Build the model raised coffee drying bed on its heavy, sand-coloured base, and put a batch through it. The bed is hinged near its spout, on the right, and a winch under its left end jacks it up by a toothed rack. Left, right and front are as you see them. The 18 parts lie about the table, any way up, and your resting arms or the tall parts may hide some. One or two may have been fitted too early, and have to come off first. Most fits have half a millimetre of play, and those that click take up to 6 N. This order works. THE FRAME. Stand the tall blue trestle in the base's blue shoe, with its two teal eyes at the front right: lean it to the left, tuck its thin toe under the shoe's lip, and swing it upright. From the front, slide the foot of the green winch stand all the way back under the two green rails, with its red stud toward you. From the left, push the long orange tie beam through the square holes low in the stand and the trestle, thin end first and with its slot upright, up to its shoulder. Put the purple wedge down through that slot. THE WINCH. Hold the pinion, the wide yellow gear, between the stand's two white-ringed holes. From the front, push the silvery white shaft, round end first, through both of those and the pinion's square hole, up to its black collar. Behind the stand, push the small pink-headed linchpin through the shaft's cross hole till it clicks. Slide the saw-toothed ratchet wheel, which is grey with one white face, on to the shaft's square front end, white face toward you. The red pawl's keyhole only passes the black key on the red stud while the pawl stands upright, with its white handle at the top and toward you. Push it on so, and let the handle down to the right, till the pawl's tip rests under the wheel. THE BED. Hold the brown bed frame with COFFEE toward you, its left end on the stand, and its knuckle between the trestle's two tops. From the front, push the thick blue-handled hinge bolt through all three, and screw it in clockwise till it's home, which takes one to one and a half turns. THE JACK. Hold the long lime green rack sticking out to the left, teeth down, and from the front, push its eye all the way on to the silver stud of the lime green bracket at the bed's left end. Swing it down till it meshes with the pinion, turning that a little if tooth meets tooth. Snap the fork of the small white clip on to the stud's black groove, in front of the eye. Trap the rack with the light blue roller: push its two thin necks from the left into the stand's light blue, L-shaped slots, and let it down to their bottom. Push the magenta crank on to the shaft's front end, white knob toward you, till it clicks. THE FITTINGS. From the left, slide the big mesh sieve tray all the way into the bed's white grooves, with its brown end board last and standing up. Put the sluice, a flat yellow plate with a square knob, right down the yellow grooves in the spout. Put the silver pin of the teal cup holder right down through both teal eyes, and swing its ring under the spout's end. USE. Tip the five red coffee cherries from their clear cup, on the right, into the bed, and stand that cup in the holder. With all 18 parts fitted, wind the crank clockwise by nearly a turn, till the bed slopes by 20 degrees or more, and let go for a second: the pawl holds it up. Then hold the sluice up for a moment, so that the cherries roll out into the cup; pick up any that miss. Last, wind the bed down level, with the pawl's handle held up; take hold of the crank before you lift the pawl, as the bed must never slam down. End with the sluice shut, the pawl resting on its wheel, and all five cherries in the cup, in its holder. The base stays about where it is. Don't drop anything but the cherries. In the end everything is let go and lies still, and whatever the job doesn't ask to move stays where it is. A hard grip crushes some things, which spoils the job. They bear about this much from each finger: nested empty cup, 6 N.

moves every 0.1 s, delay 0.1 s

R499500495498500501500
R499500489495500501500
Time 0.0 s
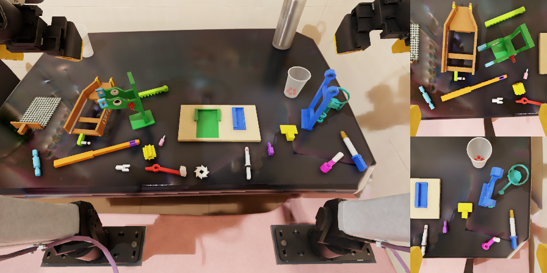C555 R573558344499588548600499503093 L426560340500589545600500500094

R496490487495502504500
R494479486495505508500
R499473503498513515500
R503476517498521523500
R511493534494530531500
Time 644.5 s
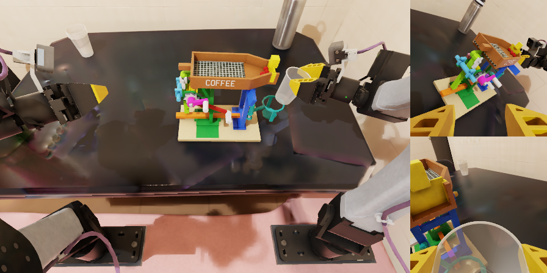C555 R556592367416510554555514583062 L446576335576517563560444442037

R492486488503494502500
R492488489503494502500
R494495491500496503500
R497500494499497502500
R499501498
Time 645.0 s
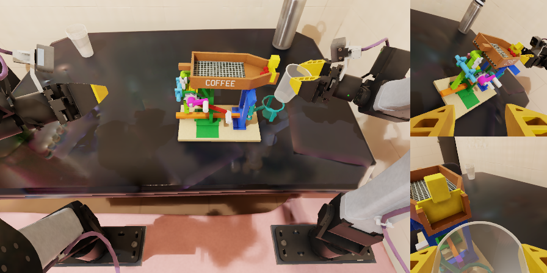C555 R554589363413506549550512586062 L446576335576517563560444442037

hold
hold
R501500502
R501500502
R502500502
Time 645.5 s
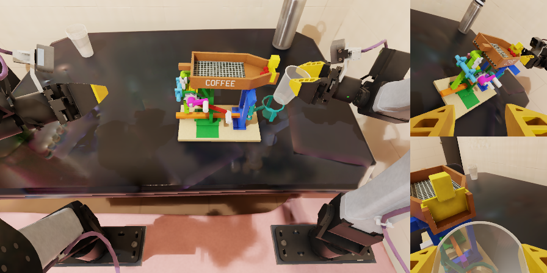C555 R554589363413506549549513586062 L446576335576516563560444442037

R502499502
R502499502
R502499502
R501499502
R501500502
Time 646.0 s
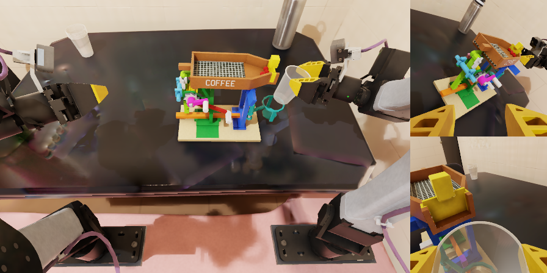C555 R554588363413506549549512586062 L446576335576516563560444442037

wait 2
R500503501499501500500
R499505501498502499500
R497508502498502498500
R494510502497502496500
R490511503498502495500
R489510503499502495500
R490510502499501495500
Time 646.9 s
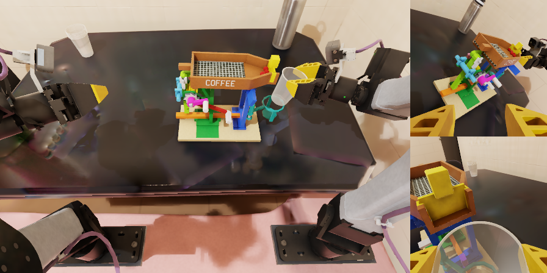C555 R551590364413509548549512586062 L446576335576516563560444442037

R491510500499501496500
R494509499499501497500
R496506499
R498506499
R498506499
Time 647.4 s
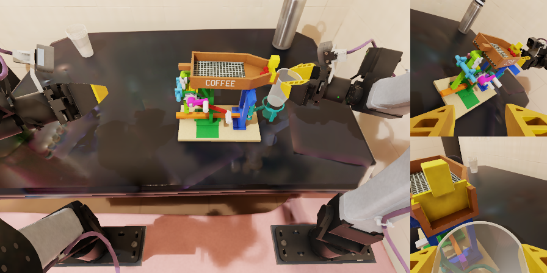C555 R549592364413511548549511586062 L446576335576516563560444442037

R498505498
R498505498
R498505498
R499504498
R499503497
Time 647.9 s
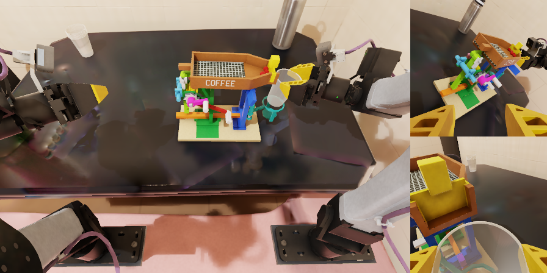C555 R549593364414512549550510586062 L446576335576516563560444442037

R499502498
hold
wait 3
R500503500500501499500
R500506501499502497500
R499510501499503494500
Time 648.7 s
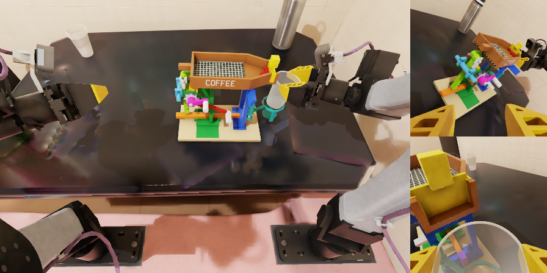C555 R549594364414514549551511585062 L446576335576516563560444442037

R497511502500504492500
R495513501500503491500
R494514500500503491500
R495516501499502490500
R496516501499502490500
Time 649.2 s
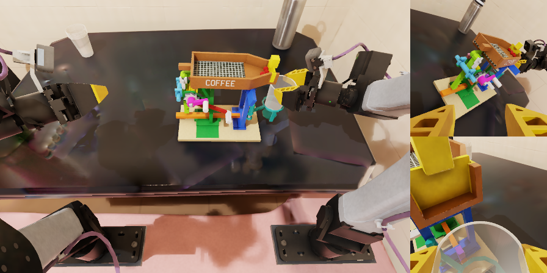C555 R546598364417522552554506584062 L446576335576516563560444442037

R497513502501501491500
R497508503502500493500
R498507503502500495500
R499508502
R501509501
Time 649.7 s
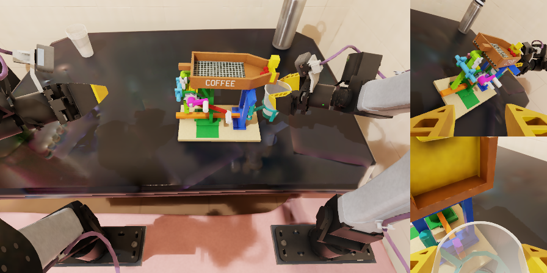C555 R545602364419529552554501584062 L446576335576516563560444442037

R501511500499500500500
R501509501
R501507502
R501507502
R501507502
R501507502
R501507502
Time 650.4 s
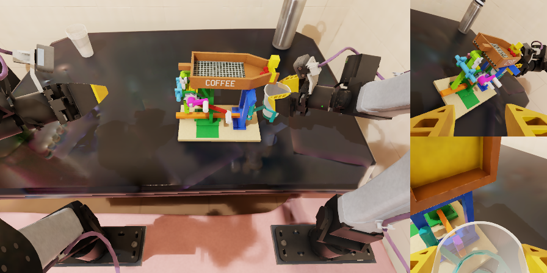C555 R545603363420530552555501584062 L446576335576516563560444442037

R501506502
R500503501
hold
hold
hold
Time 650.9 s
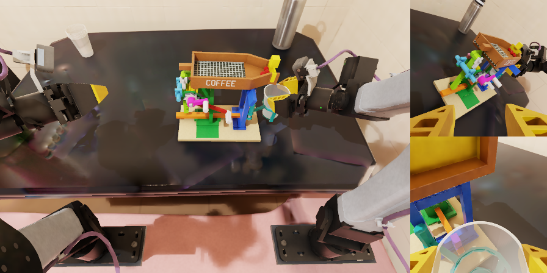C555 R545604364420530552555501584062 L446576335576516563560444442037

hold
hold
hold
R500499500500499501530 L500500501501500501500
R500499500500499501530 L500499503503500503500
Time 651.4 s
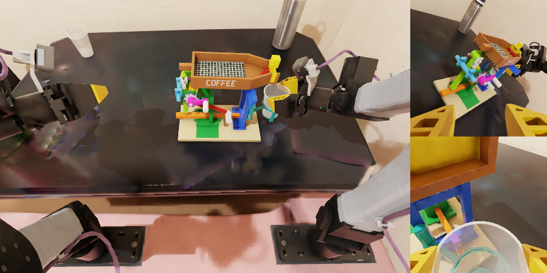C555 R545605364420529552555501584075 L446576335576516563560444442037

R501500497499499500517 L501500504506500504500
R501499495 L502500504508501506500
R504498494 L505502502509501507500
R506496492 L506502502509502507500
R508496490 L507504502509501508500
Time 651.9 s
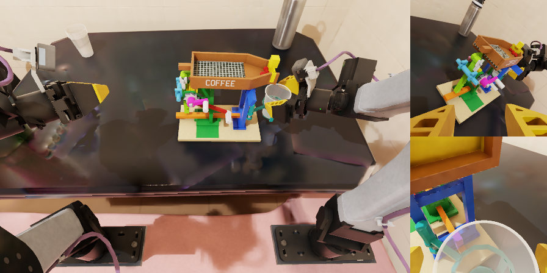C555 R545606363419530551553501585092 L447576336576515563561452438037

R508494488498499500500 L507504503510501508500
R510491486 L507505504510501509500
R512487485 L506504505511500509500
R514482487 L505504506512500510500
R515479489503499500500 L505504505512500510500
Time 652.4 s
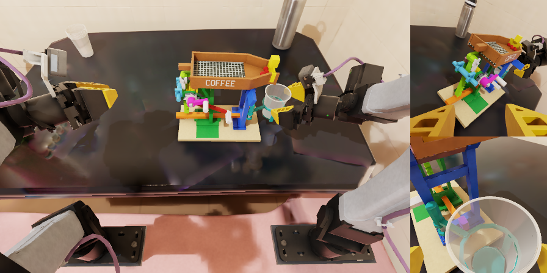C555 R549607358419532550554505584092 L451577336578514562562463430037

R514478490503499500500 L505503506513500511500
R514479490 L506503506514500511500
R512480493503500500500 L507504506515499512500
R511480497503500500500 L507504506516499512500
R507483498 L507503507518499513500
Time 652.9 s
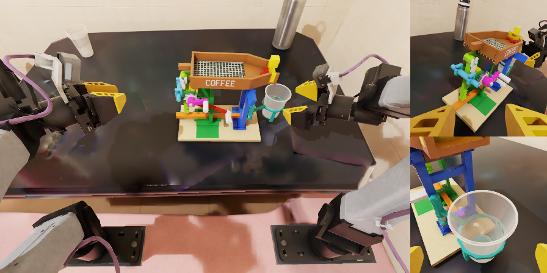C555 R555604356420531551555502584092 L455579336579513560562480424037

R504483499 L507503508519499513500
R501485499 L508503508521499515500
R501487498 L509503508523499516500
R501487499 L510502508525499517500
R501487499 L510503509527499518500
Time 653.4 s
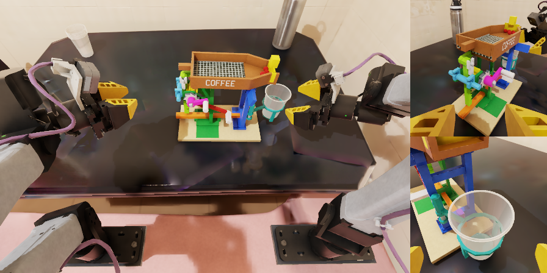C555 R556603356420531551554501584092 L460582337580512558559503419037

R501488500 L511503509529499519500
R500490499 L511503510530499519500
R500495499 L513504510531499520500
L513506511531499520500
L514507511531499520500
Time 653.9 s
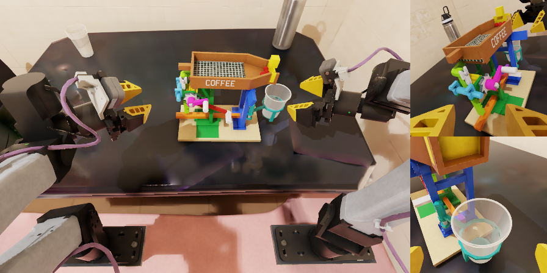C555 R556600356420530551554501584092 L467584337582510556548539422037

L514508512531499520500
L514507512532499520500
L514506511533499519500
L514505511533499519500
L514505511533499519500
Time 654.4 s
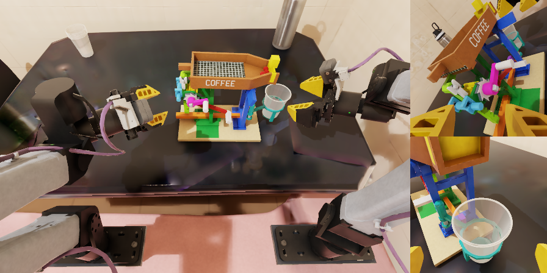C555 R556600356420530551554501584092 L476589338584511552531569435037

L514505511533499519500
L515506510533499519500
L515506510533499519500
L515506510533499518500
L514506511533499518500
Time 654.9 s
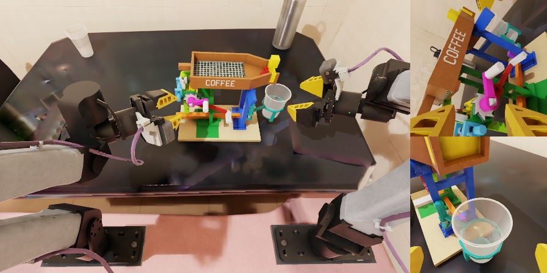C555 R556600356420530551554501584092 L484593339586513549509591460037

L514505511533499518500
L515504510532500518500
L516503511532500517500
L515502510526500514500
L514500510520500510500
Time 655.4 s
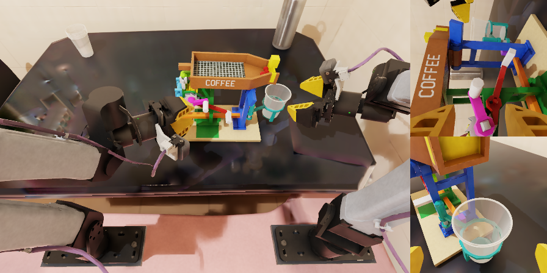C555 R556600356420530551554501584092 L492600338587518546486598487037

L508493511516498505500
L504489513513497502500
L501488513510496500500
L500488512509496500500
L500488511508496500500
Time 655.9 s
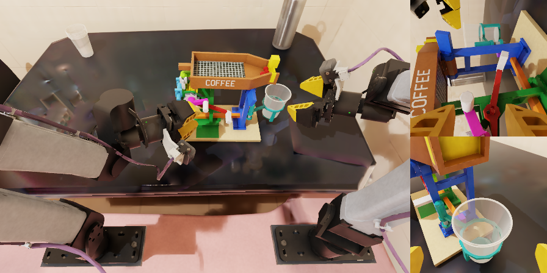C555 R556600356420530551554501584092 L494601338587519546481598494037

L500488511507496499500
L501490509506497499500
L501494506504498499500
L500497503
hold
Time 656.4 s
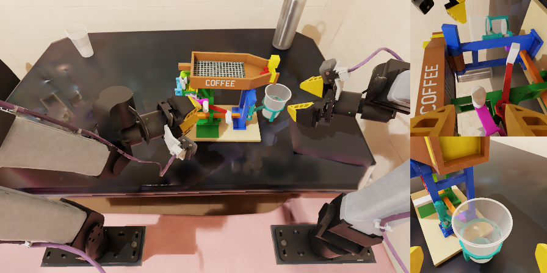C555 R556600356420530551554501584092 L494598341586516549482598500037

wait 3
L501499502500499500500
L503498505501498499500
L507499508
L512502509499498500500
L513504508498499500500
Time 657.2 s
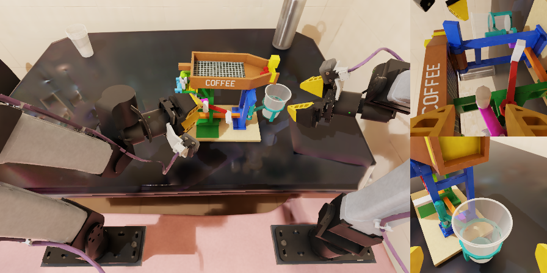C555 R556600356420530551554501584092 L496598343585515550482598502037

L513505506498500500500
L507505504
L503504502
hold
hold
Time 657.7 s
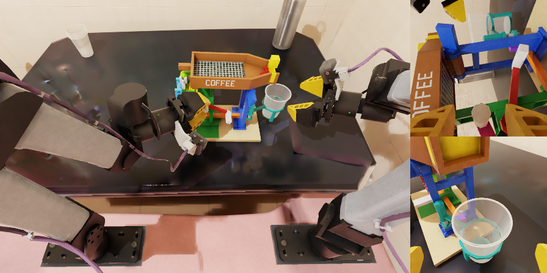C555 R556600356420530551554501584092 L499599344585516550481598502037

hold
hold
hold
hold
hold
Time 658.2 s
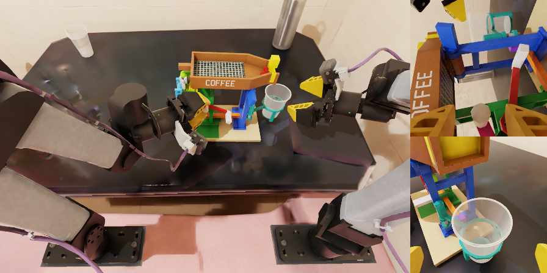C555 R556600356420530551554501584092 L499599345585516550481598501037

hold
hold
L500500499
L500499499
L500499499500500500463
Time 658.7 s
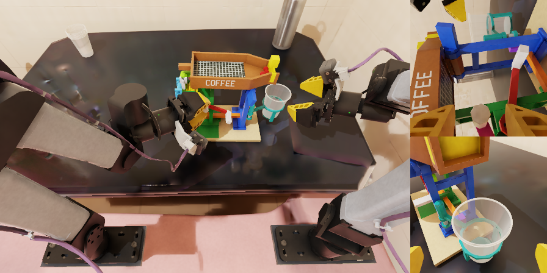C555 R556600356420530551554501584092 L499599344585516550482598500037

L500500499500500500463
L500499499500500500485
L499500499501500500488
L499499500501500500488
L500499500501500500488
L500499500
L499499500
L499499500
hold
L499502498500501501490
L498504496
L498507494498502501490
L497509493498502502490
L497511492497502502490
L498508492499502501490
L498505493502502500490
L498504494503502499490
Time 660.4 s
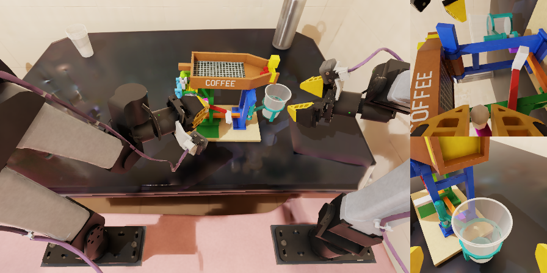C555 R556600356420530551554501584092 L499599344585515550482598500013

L498507495502502499490
L499510494
L499512493501503500490
L498513492500503501490
L497513493499503501490
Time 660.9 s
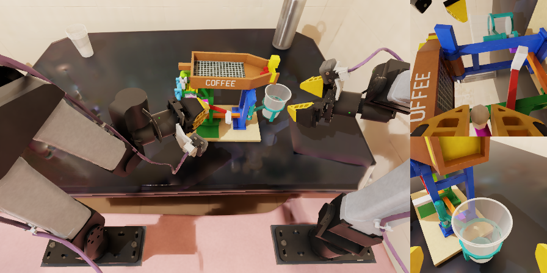C555 R556600356420530551554501584092 L500601344586513550484599503013

L497514492499503501490
L495516491498503502490
L494517490498504502490
L493517490498504502490
L492520490497504502490
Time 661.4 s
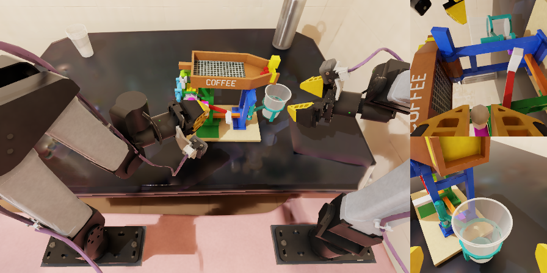C555 R556600356420530551554501584092 L500602344587511549485599505013

L491520490496503503490
L489521489496503503490
L488521489496502504490
L486523489495502504490
L485523489494502504490
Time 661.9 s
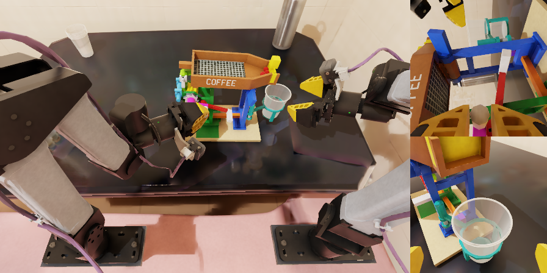C555 R556600356420530551554501584092 L499603344588510547486599505013

L484525488494501504490
L500500500500500500490
L500500500
L499502499
L498502499
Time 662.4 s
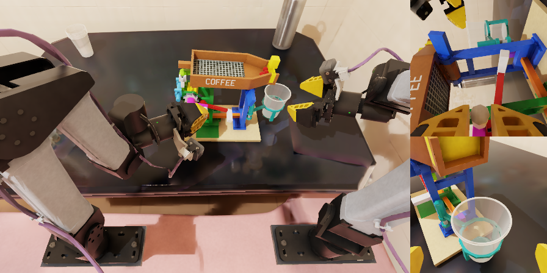C555 R556600356420530551554501584092 L499604344589510545487599505013

L498502499
L497502499
L497502499
L497503499
L498503499
L497505500499499502490
L497507500497498503490
L497507500497498503490
L498507500496498503490
L498507501496497504490
L498507501496497504490
L498507501495496504490
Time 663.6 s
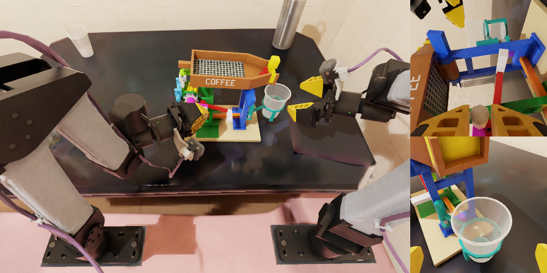C555 R556600356420530551554501584092 L499604344588511547485599505013

L497507501495496504490
L498505501495497503490
L498503502496497503490
L498503501497498502490
L498503501499499501490
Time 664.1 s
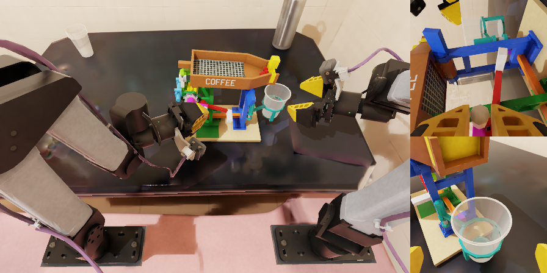C555 R556600356420530551554501584092 L499604344586514549482598502013

L497507501498499501490
L496511501497499501490
L496511500497499501490
L496510500497499501490
L496509500497499501490
L496509500497499501490
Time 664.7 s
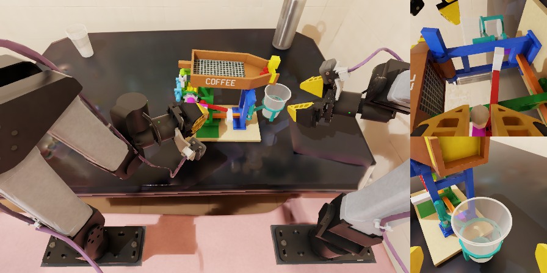C555 R556600356420530551554501584092 L499604344586514549482598503013

L496509500497499501490
L496509500497499501490
L496508500497499501490
L497506500
L499503500
hold
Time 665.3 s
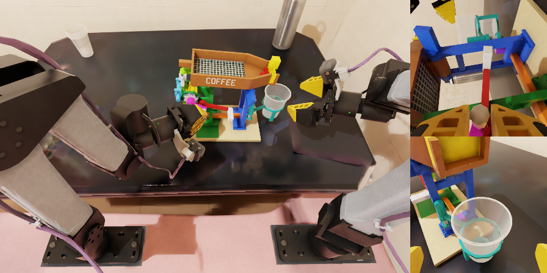C555 R556600356420530551554501584092 L498606344585516549481598500013

hold
hold
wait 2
L499498500501501499490
L499497500503501499490
L497499500502501499490
